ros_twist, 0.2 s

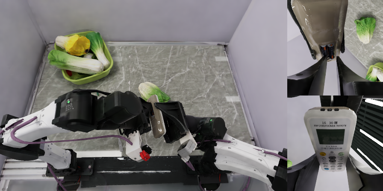R 87 -41 397, -15 86 48, 9 -48 87, 49. L 92 -19 407, 26 -69 -68, -14 67 -73, 20. Camera -186 11 961, 51 -3 -86, -2 -100 3

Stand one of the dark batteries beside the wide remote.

right_twist: {linear: {x: 0.002, y: -0.001, z: 0.002}, angular: {x: 0.00, y: 0.00, z: 0.00}}
right_gripper: {position: 0.006}
left_twist: {linear: {x: 0.003, y: 0.001, z: 0.004}, angular: {x: 0.00, y: 0.00, z: 0.00}}
left_gripper: {position: 0.019}
